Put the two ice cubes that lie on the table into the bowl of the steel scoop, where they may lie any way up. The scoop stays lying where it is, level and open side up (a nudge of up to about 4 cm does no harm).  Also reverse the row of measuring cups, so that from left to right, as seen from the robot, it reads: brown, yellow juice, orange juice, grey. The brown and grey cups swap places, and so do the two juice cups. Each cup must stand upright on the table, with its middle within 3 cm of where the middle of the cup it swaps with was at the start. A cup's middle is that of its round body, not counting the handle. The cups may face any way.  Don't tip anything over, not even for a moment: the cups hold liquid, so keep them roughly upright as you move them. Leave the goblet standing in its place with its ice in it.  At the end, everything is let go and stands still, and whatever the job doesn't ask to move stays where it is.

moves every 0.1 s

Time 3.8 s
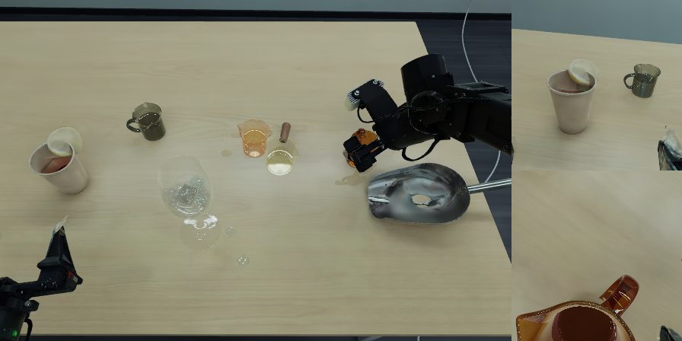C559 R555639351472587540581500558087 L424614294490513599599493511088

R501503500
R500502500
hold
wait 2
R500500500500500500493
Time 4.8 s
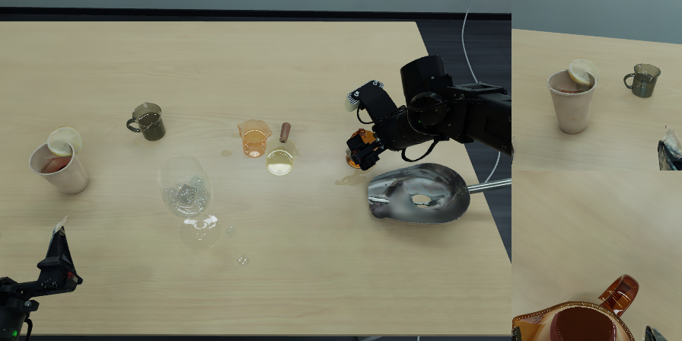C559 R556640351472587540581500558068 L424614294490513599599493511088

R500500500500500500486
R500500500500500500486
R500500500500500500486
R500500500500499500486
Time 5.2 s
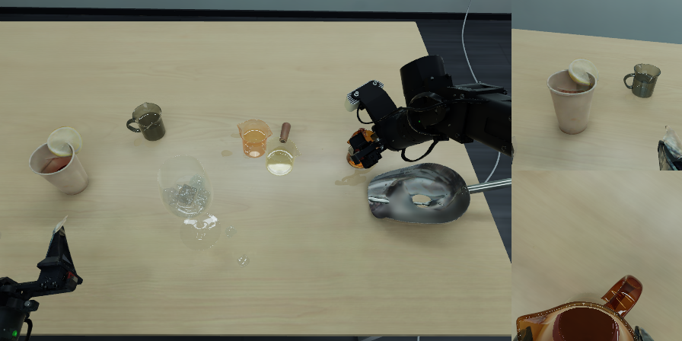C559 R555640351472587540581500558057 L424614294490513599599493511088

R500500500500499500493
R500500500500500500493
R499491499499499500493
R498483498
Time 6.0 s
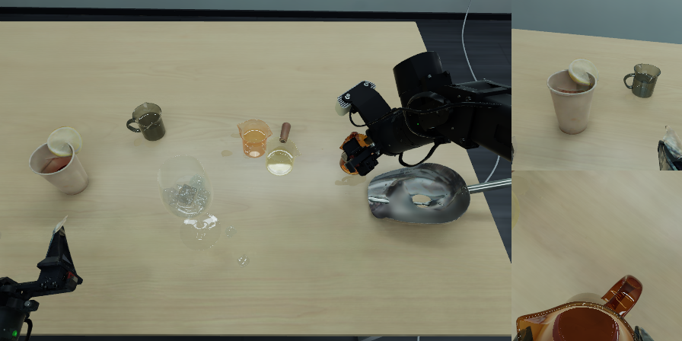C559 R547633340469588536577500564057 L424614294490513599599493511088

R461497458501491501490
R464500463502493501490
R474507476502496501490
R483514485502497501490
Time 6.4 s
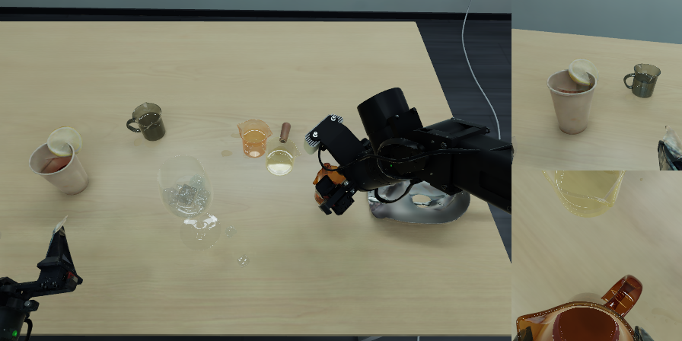C559 R535636326466588532570501572057 L424614294490513599599493511088

R493514496
R497510502
R498503505503501501490
R499500503
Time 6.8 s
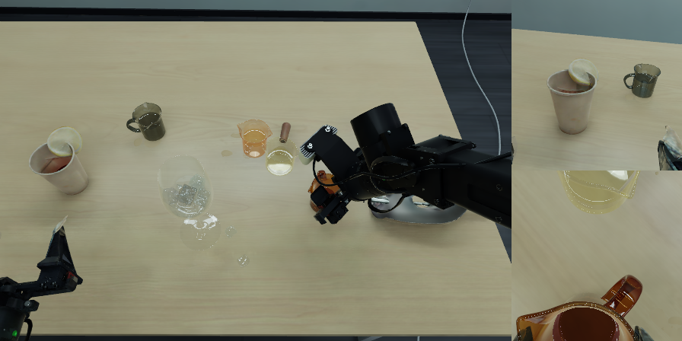C559 R534640325465588533569500572057 L424614294490513599599493511088

hold
hold
hold
R501500500500500500531
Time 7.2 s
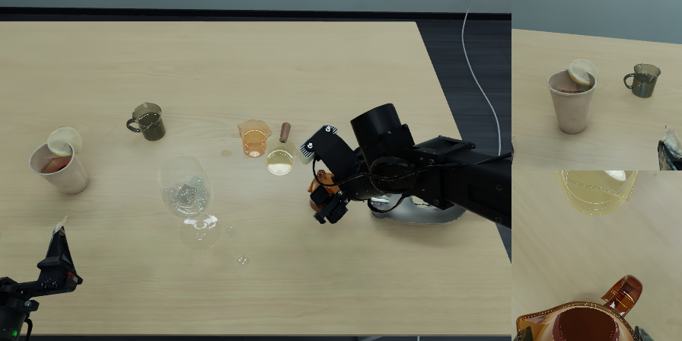C559 R534640325465587534570500572061 L424614294490513599599493511088

R501500500500500500531
R500499500500500500522
hold
hold
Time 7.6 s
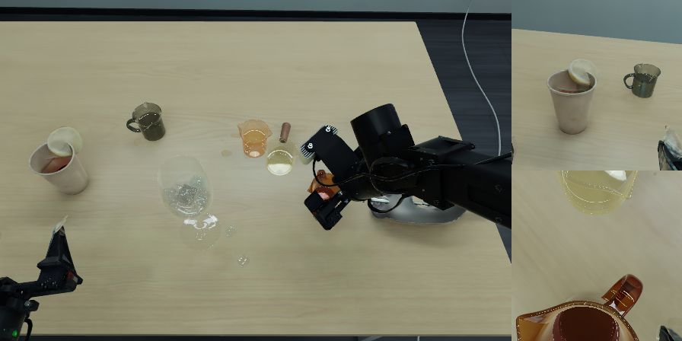C559 R534640325465587534570500572087 L424614294490513599599493511088

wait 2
R502490498 L503501509497503500500
R504482497 L505503518493507500500
R503469492501500500500 L510498532491512501500
R502462487501501501500 L514494541491516502500
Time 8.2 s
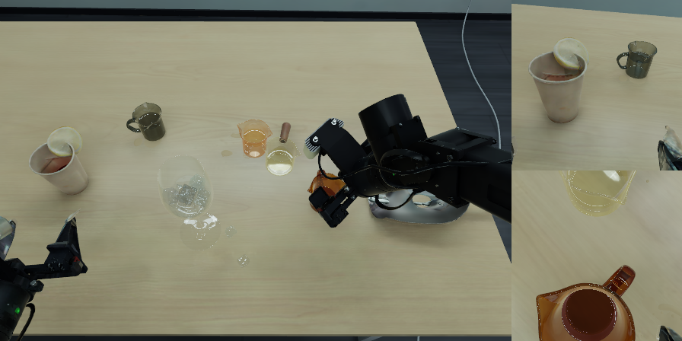C559 R535632323465587535570500572087 L426618302499528596600493503088

R487471470504503504500 L518495553488521504500
R473485457507504506500 L519498559485524506500
R462503451508505508500 L521502563483525508500
R460509456510508510500 L521507561481526509500
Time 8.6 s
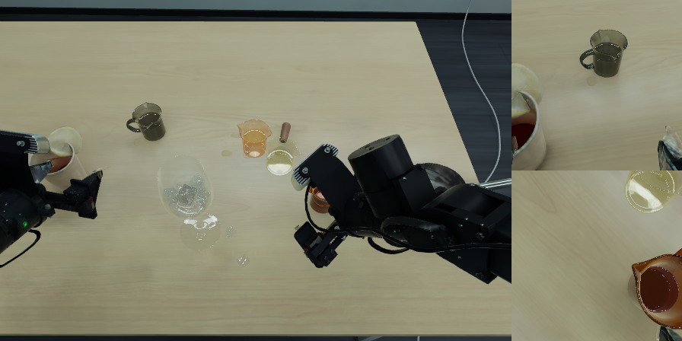C559 R525628305460581542572499570087 L431618325522549584597496477088

R459514460511509510500 L521511558480526511500
R459514463511509510500 L521512556480527512500
R464512470510509509500 L519512547482524512500
R469510474510508509500 L517511538484521511500
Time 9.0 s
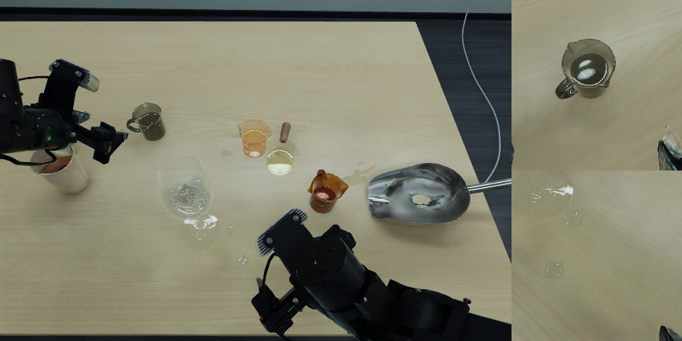C559 R511635289456572554576498565087 L437621348536571561586499449088

R477508481508507507500 L514509526487517509500
R482506486506506506500 L510507519490513507500
R490501495504505504500 L505505507494508504500
R497499501502503502500 L502502500497504502500
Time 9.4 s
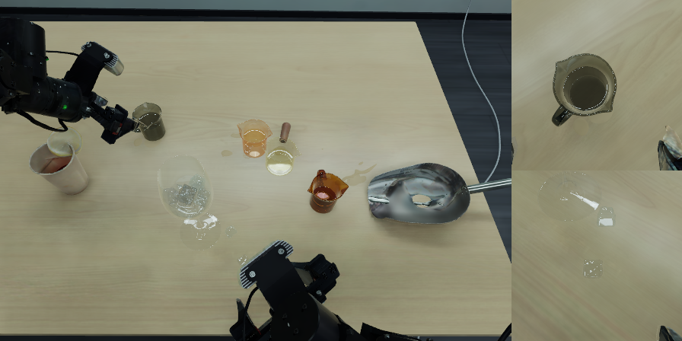C559 R505637283454566559579499562087 L439623356539579548579499438088

R500499503 L501499497
R500500503 L501498499
R500500502
R500500502
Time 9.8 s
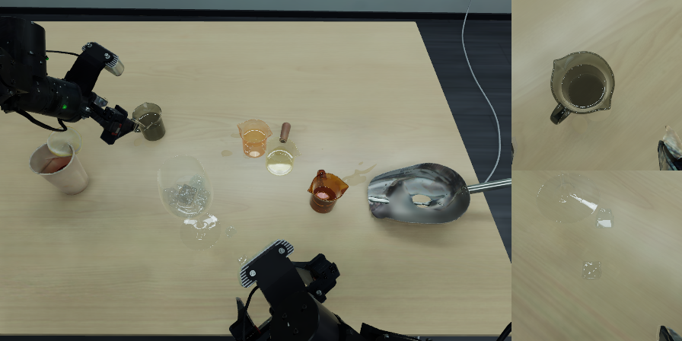C559 R505637283455566560579499561087 L439623355539579547578499437088

R500500502
hold
hold
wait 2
R496503507500499500493 L505503508
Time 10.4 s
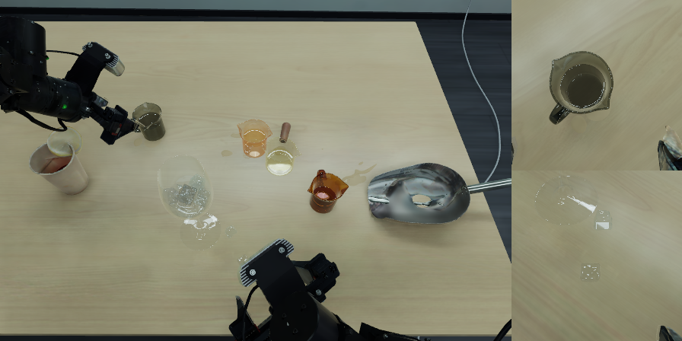C559 R505637284455565561580499560087 L440623355539580546578499437088

R492505514500498500493 L510506515
R485510521500496500486 L516516524
R480514526500494501486 L519522530
R481519522500495501486 L516529526
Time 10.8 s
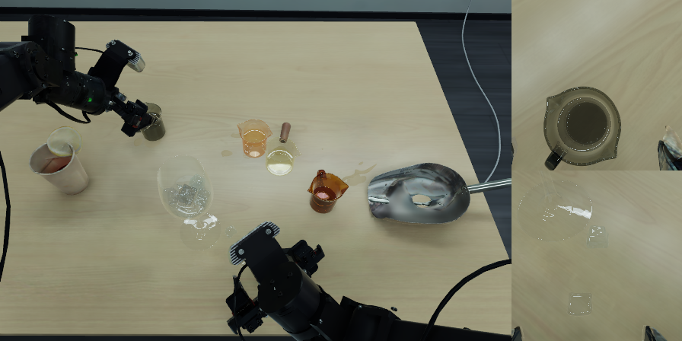C559 R502642291455566560579499561069 L445629363539580546577499436088

R483521517501496501486 L511532518
R487517509501497501486 L505525511
R491511506501497501486 L502517508
R494503503501498502486 L501508505
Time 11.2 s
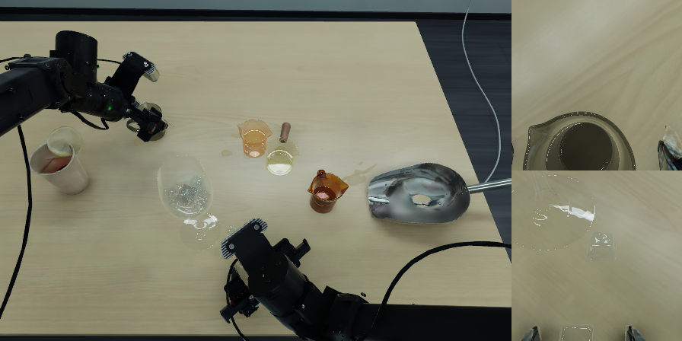C559 R497649296453566559578499563046 L448638368539580546577499436088

R496500501500498501490 L500504503
R498500499 L499502501
R498500498
R498500498 L499502501
R498501498
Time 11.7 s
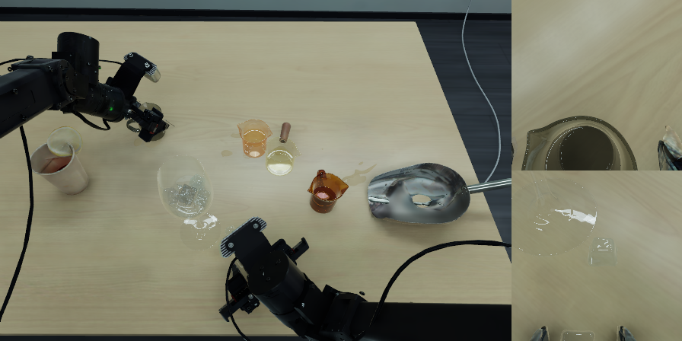C559 R497649296452565559577499563040 L448639368539580546577499436088

R499500498
hold
hold
hold
R500500499500500500493 L500500500500499500493
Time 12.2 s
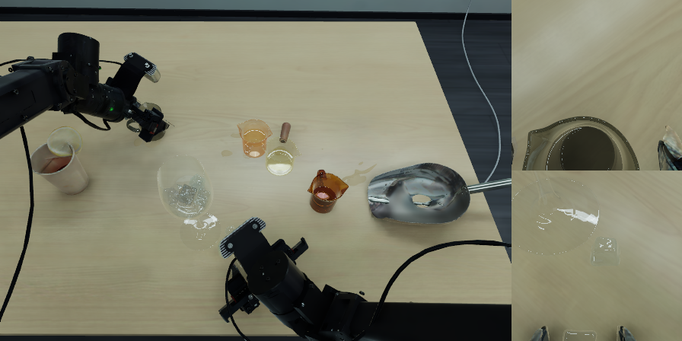C559 R497649296452565558577499564038 L448639368539580547578499437087

R500500500500500500493 L500500500500499500493
R501500500500500500486 L500499500500500500486
R501500500500500500486 L500498500500500500486
R500500500500500500486 L500499500500500500486
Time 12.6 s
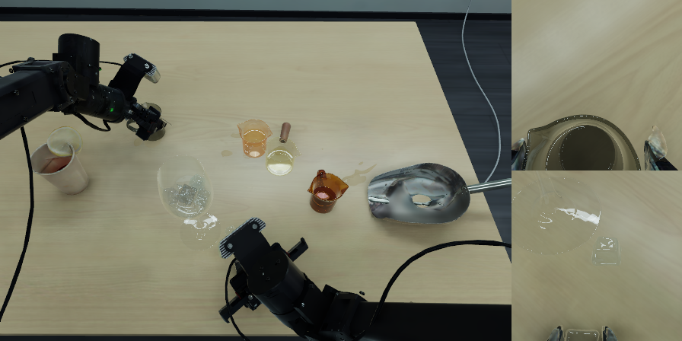C559 R497649296452566558577499564020 L448640368538580547578499437069

R500500500500500500487 L500499500500500500486
R500500500500501500488 L500499500500500500486
R500500500500501500489 L500499500500500500486
R501500501500501500493 L500499500500500500486
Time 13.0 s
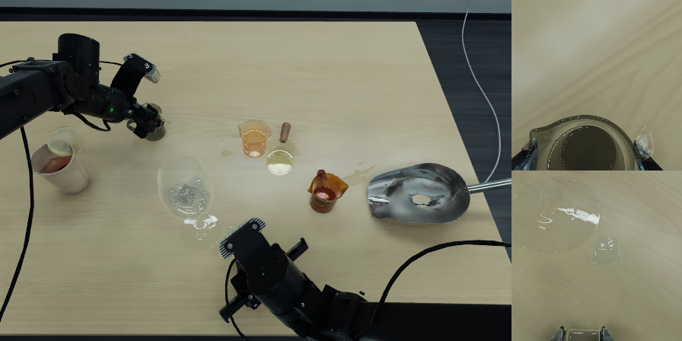C559 R497649296452566558577499564019 L448640368538580547578499437058

R501500501500500500493 L500499500500500500493
R501500501500500500493 L500499500500500500493
R502492501500501500490 L502490499500501500493
R504483501 L503480499
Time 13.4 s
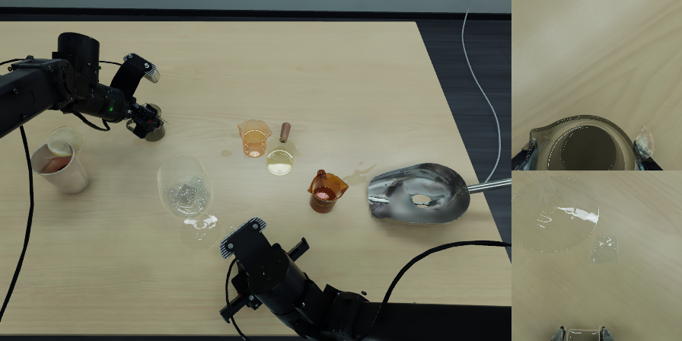C559 R497648296452566558577499564019 L448639367538581545578498438058

R518478507497505498490 L514469494
R532480512494508496490 L525462488502502499490
R550487516490511493490 L541458481502503499490
R558493515487512492490 L548461475501504499490
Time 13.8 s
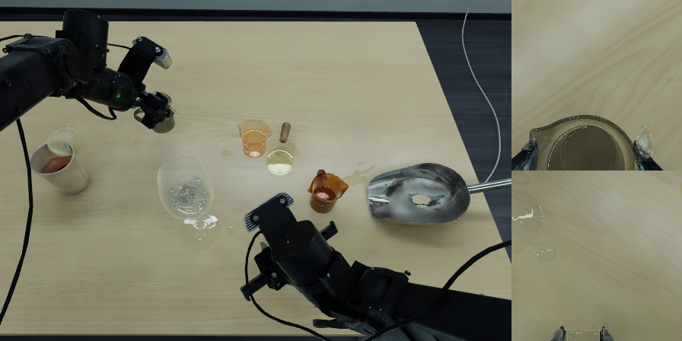C559 R511640302463573558584499555018 L459626363539580545576499435058

R563496516485514492490 L553466470500504499490
R563498516485514493490 L553470468500503499490
R563499516484514494490 L553475467501503500490
R563500516484513495490 L553478465501503500490
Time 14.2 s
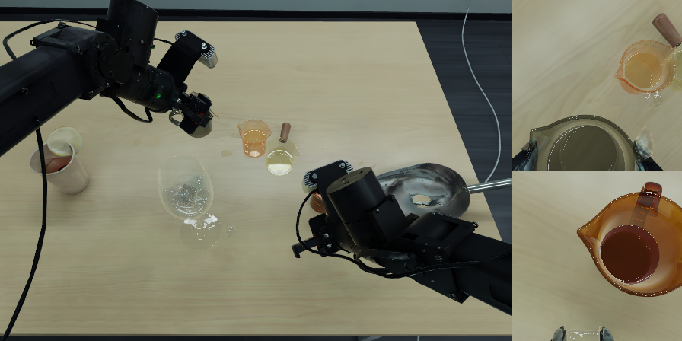C559 R532639309480584551592499538018 L477617353542580543572499431058

R562499515484513496490 L553485463501503499490
R562499515484512496490 L553490462500502499490
R562501515483512497490 L552496461501502499490
R562502515483512498490 L552499460502502499490
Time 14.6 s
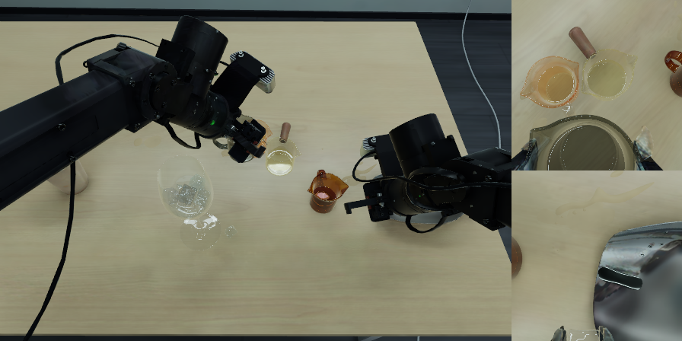C559 R560637319495594535599499517018 L501614335543581539568499426058

R558505513484512499490 L550503459502502498490
R554507511485511500490 L549505459502502498490
R540513508488508500490 L546509459502502498490
R529518505490506501490 L545511458503502498490
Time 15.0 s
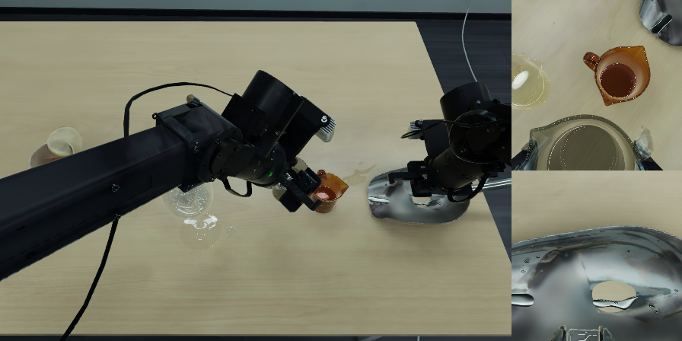C559 R579641325501598519600498502018 L520619318545582536563499423058

R512519501494502501490 L543514457503502498490
R504516500 L543515457503502498490
R499509501 L539521461502502497490
R498505500 L536527464502501498490
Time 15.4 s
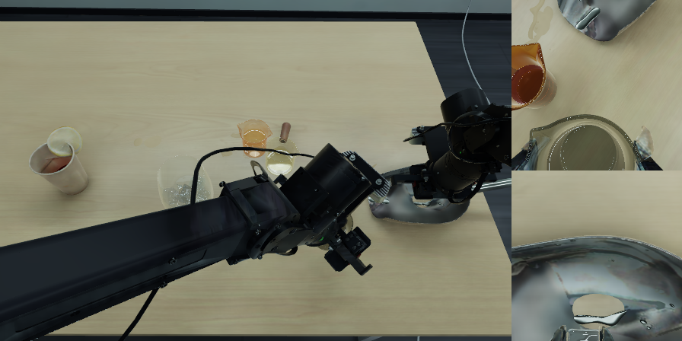C559 R581645325502599516600498500018 L535627300548581534559500419058

R498502500 L525530477
R498502499 L518529487502499498490
R498501500 L510522499502499498490
R498501500 L505515505502498498490
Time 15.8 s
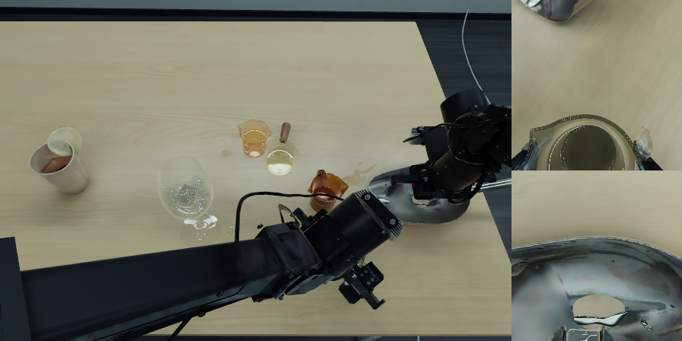C559 R581645325501599516600499500018 L540638294547581533558500418058

L504505505502499498490
L503500504502499498490
L502498504502499498490
L501498504
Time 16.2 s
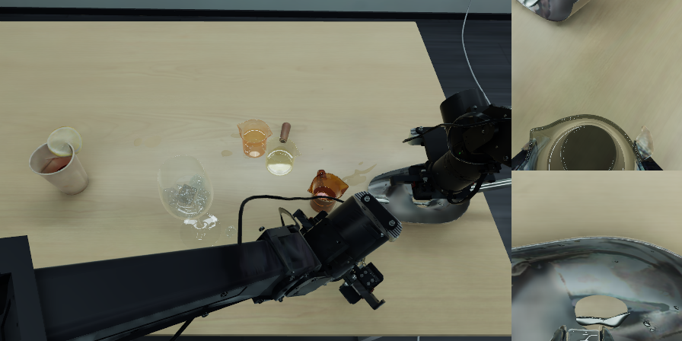C559 R581645325501599516600499501018 L541640295548581534558500419058

L501498503
L501498503
L501498503
L501498502
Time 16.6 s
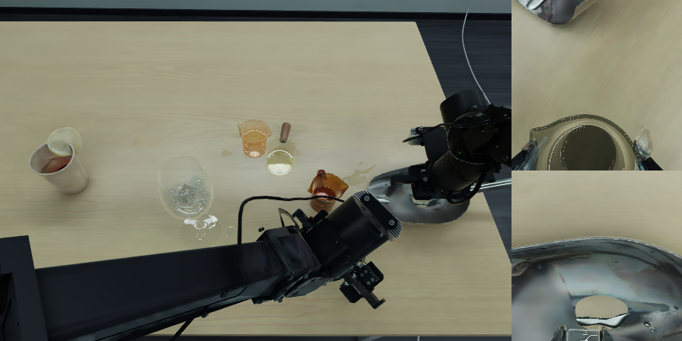C559 R581645325501599516600499501018 L541639295548580535558500419058

hold
hold
hold
hold
R500500499500500500515 L500500500500500500531
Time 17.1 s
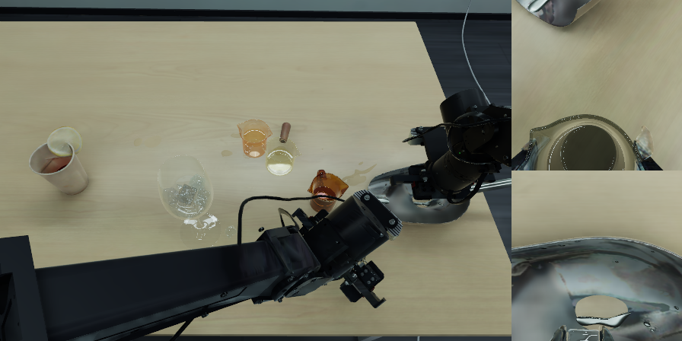C559 R581645325501599516600499501020 L541639296549580536559500419061

R500500499500500500515 L500500500500500500531
R500500500500500500511 L499501500500500500521
L498501499
L499501499
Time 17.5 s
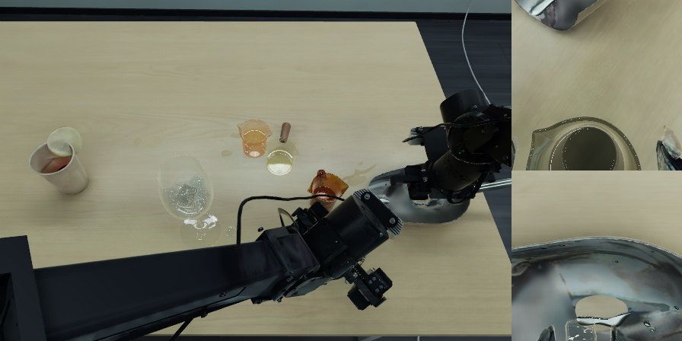C559 R581645325501599516600499501032 L542639296549579536559500419086

L499502499
L499502499
R500493500 L497494497
R500486500 L494485496
R500475500 L490475500499498501500
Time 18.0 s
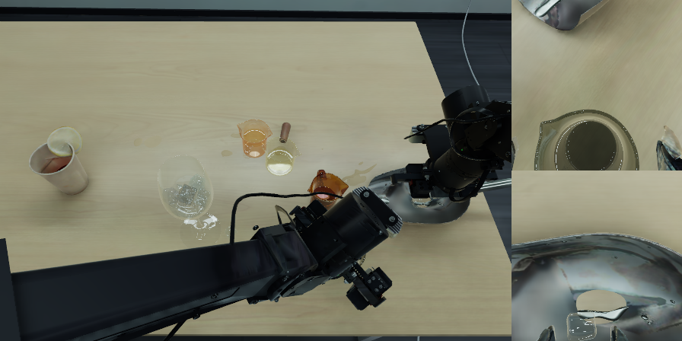C559 R581643325501599515600499501032 L540635295549579536559500419086

R500467500 L488470505499495502500
R500464499 L483473523497488505500
R500465498 L478478539495482507500
R500472498 L477488543494480507500
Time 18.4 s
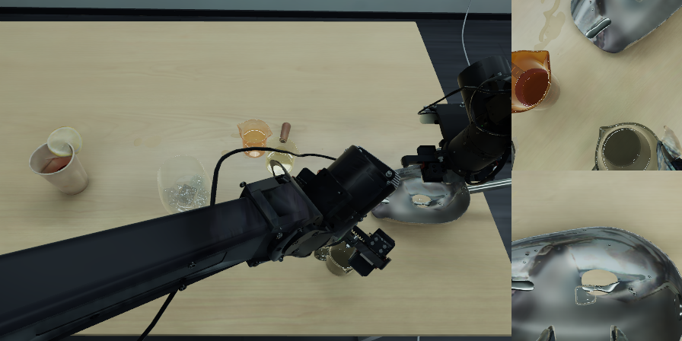C559 R581630326501599516600499501032 L535623305540582541571500430086

R500477498 L478497538493481508500
R500488498 L484500526493486506500
R500494498 L487500520495489505500
R500498499 L492502510497494503500
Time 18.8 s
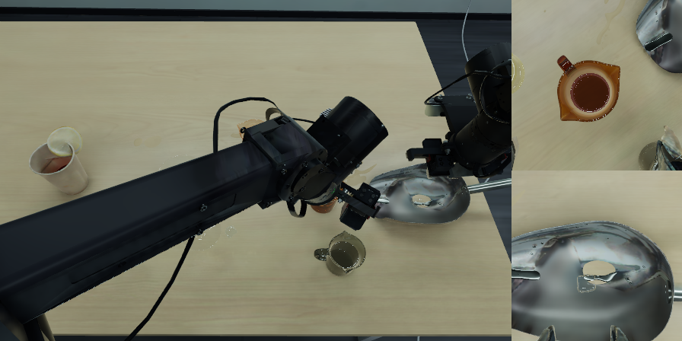C559 R581626325501599515600499501032 L530621316529586542582500442086

R500498500 L496504503498498502500
R500497501 L499504499
R500497501 L500504499
R500498500 L500503500
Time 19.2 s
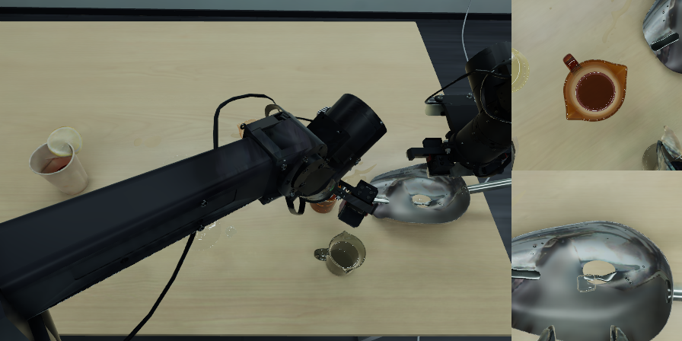C559 R581626325501599515600499501032 L529621316527587541583501444086

L500503499
L500503499
hold
hold
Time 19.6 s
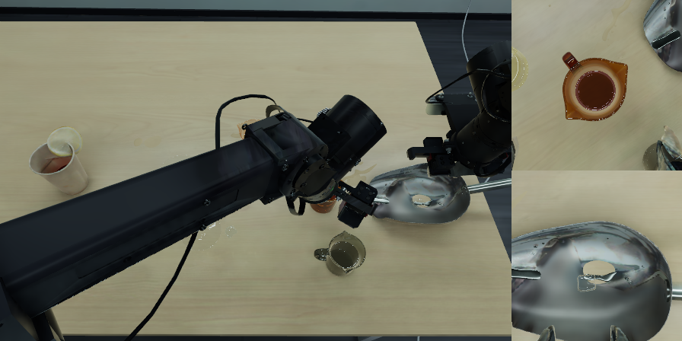C559 R581625325501599516600499501032 L529622316527587541583501444086

hold
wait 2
L505505505503498498500
L510510511506496496500
L517520518509493495500
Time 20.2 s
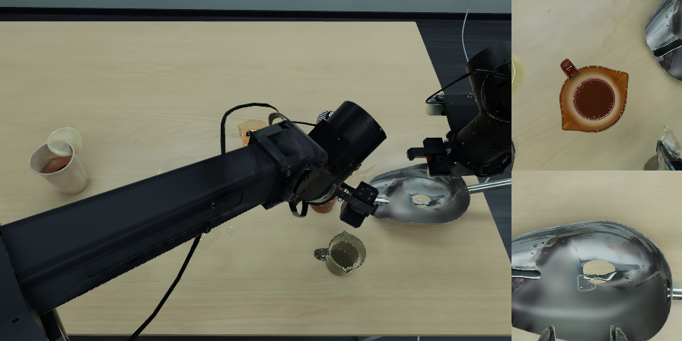C559 R581626325501599516600499501032 L530624318528586543584500446086

L520526522511492494500
L516529520508495495500
L511528516505497497500
L507520512503498498500
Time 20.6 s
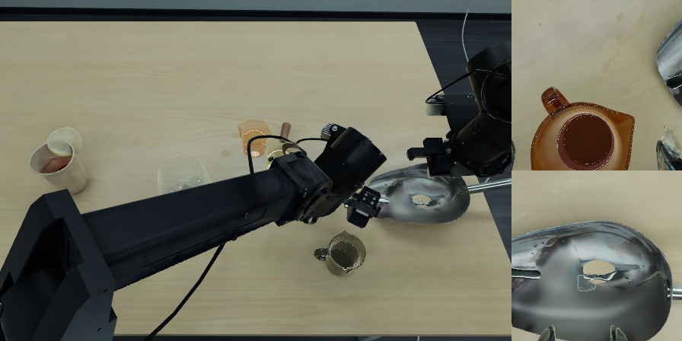C559 R581626325501599516600499501032 L536637324529581552587501451086

L504514509
L501505506
L500501504
L500499503
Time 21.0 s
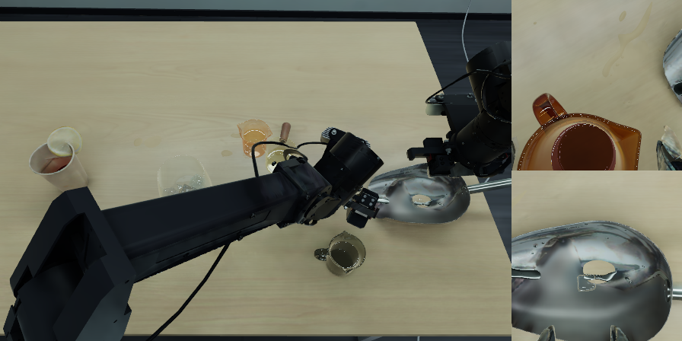C559 R581626325501599516600499501032 L537640325529580552587500451086

L499499503
L499499503
L499499503
L499499502
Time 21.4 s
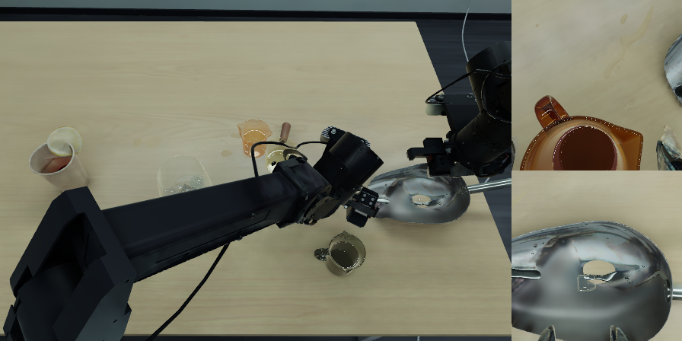C559 R581626325501599516600499501032 L537640326529580553588501452086

hold
hold
hold
hold
R500500501500500500540 L500500500500500500493
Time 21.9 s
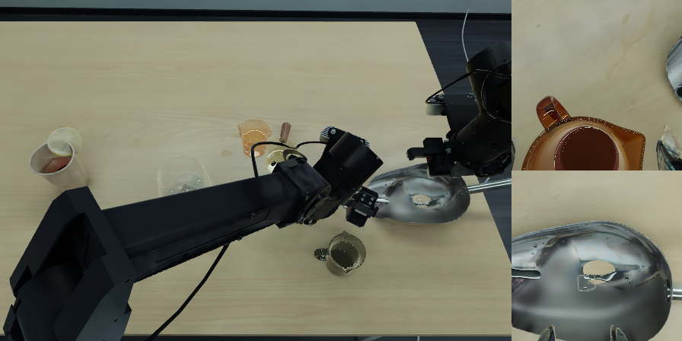C559 R581626325501599516600499501039 L536640326529580554588501452085

R500500501500500500540 L500500500500500500493
R500500500500500500540 L500499500500500500486
R500500500500500500521 L500500500500500500486
R500500500500500500509 L500500500500500500486
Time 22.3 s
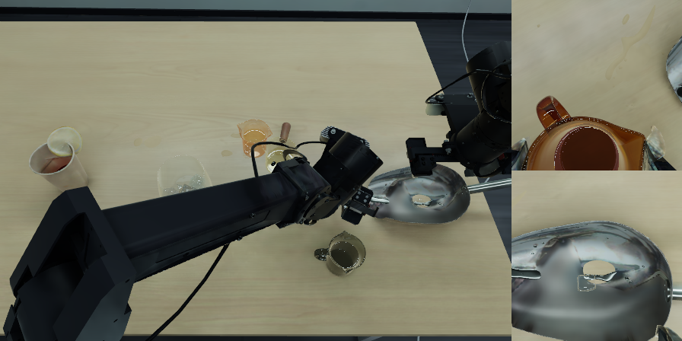C559 R581626325501599516600499501086 L536640326529580554588501452067

L500500500500500500486
L500500500500500500486
L500500500500500500486
L500500500500500500486
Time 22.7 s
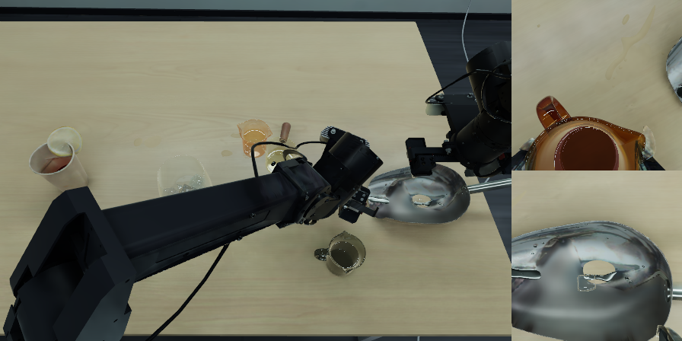C559 R581626325501599516600499501086 L537640326529580554588501452060

L500500500500500500493
L500500500500500500493
L499490500500500500493
L498480501
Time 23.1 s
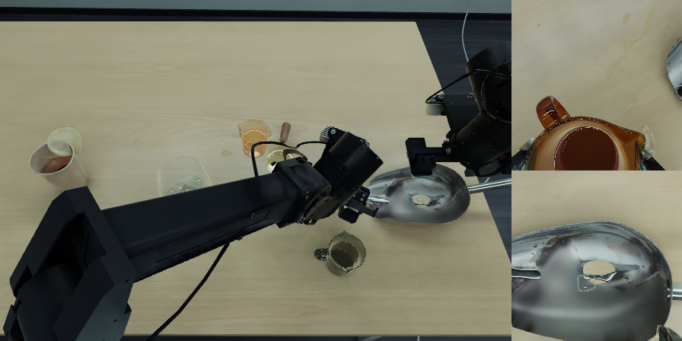C559 R581626325501599516600499501086 L536639326528580553588501452060

R494498494502496500500 L486469507
R487497487504493500500 L476459514501498499490
R478494478506487501500 L461457522501497499490
R472493473508484501500 L451462525500496499490
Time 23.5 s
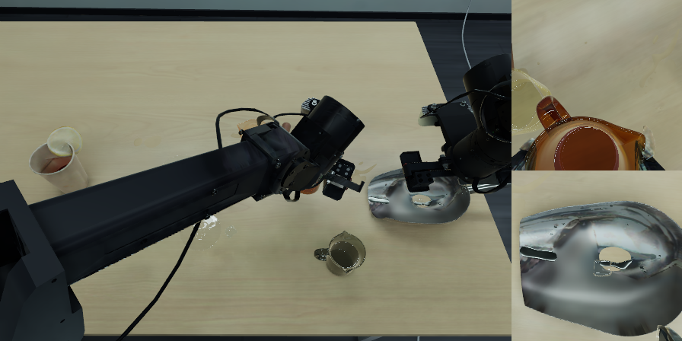C559 R577625320499598520600499509086 L528628330526580554589501454060

R464492465511479502500 L445469527500496499490
R458491460512476503500 L443474527500497500490
R456490458512474504500 L441481527500497500490
R456490458512474505500 L441485526500497500490
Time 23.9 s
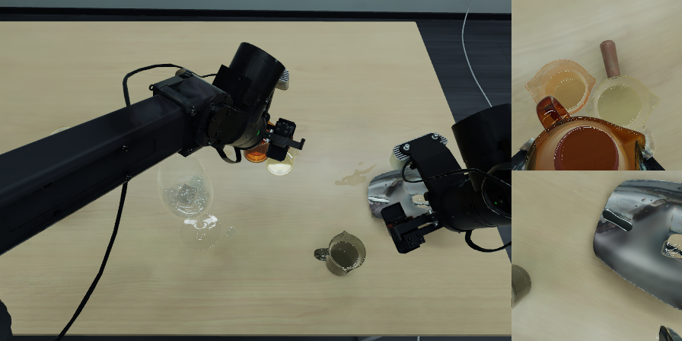C559 R560620302485593533591500542086 L501618342522580556593501463060

R461492462511478505500 L441493526500497499490
R465493467509481506500 L441498527500497499490
R474494476506486505500 L443504529501497499490
R480496482505489504500 L445506531502498499490
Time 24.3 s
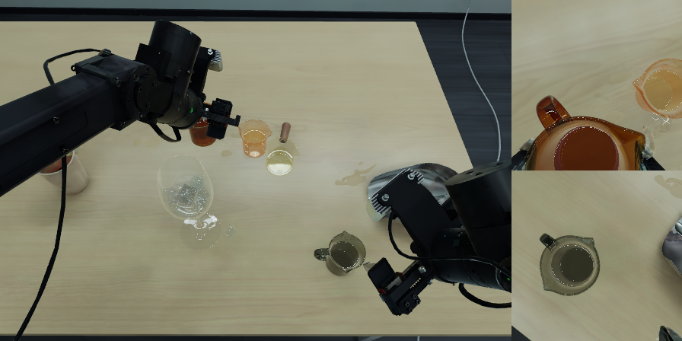C559 R549618289470588537578500562086 L476620352517581556595501470059

R489498491503494502500 L447511531502498498490
R495500498 L449516532502498498490
L453525530501498499490
L456527529501498499490
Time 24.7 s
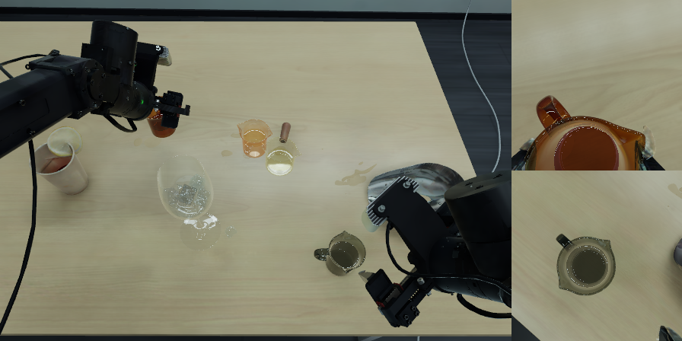C559 R547617287468587537576500565086 L455628362513581557597501476059

L469527522
L481526517502501498490
L496519510503502498490
L503515505502502498490
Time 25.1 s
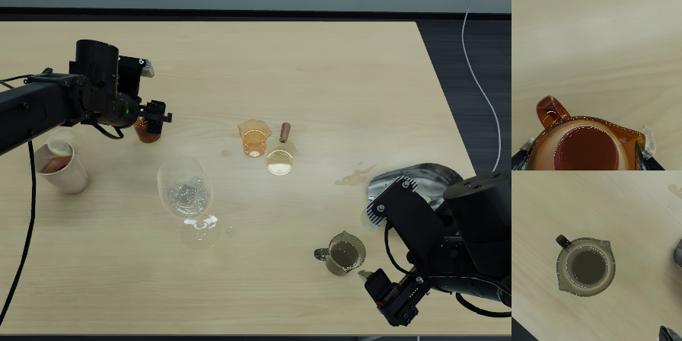C559 R547617287468587537576500565086 L446639366513581557598500478059

L505506504502502499490
L505499504502502499490
L505498502
L504498502
L504498502
L504498502
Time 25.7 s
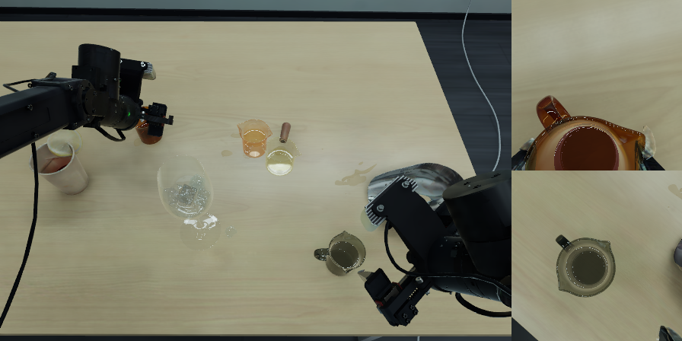C559 R547617287468587537576500565086 L446640367513581558597500477059

L504498502
L503499501
L502499501
hold
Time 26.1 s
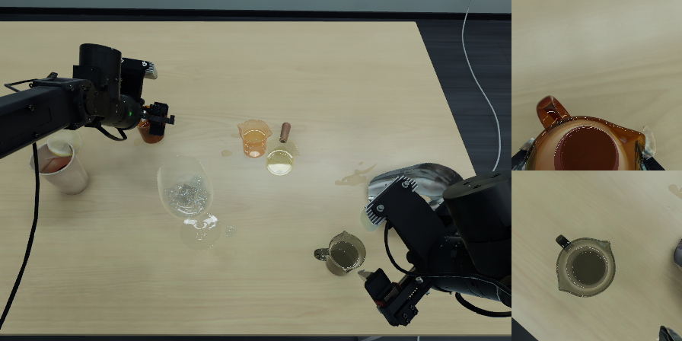C559 R547617287468587537576500565086 L447640367514580558597500476059

hold
hold
R497505503
R493511507
R489519513
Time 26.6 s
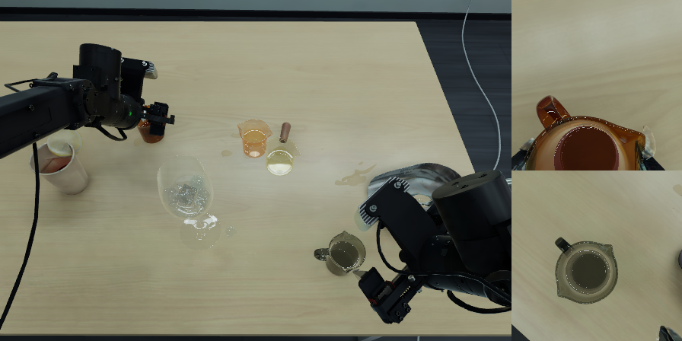C559 R545621289468587536575500566086 L447640367514580558597500476059

R487524517
R488530517
R489533516
R491530513
